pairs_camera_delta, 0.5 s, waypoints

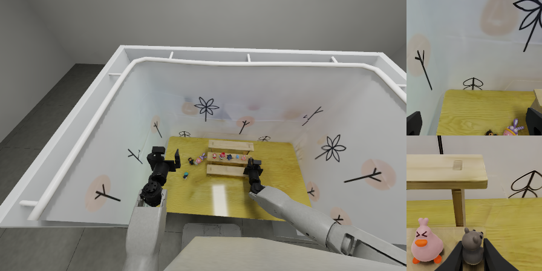R 305 159 919, 11 -66 74, 99 9 -6, 17. L -163 73 663, 5 -62 79, 100 3 -4, 89. Base. Head 0 58. Camera 988, -1 -54 -84

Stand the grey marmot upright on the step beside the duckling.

R: position x=+1 y=+5 z=+6 rotation rx=-0.4 ry=+0.2 rz=-0.1 grip=-5 | L: position x=+0 y=+0 z=+0 grip=+1 | base forward=+0 left=+0 turn_left=+0.0 | head pan=+0.0 tilt=+0.1
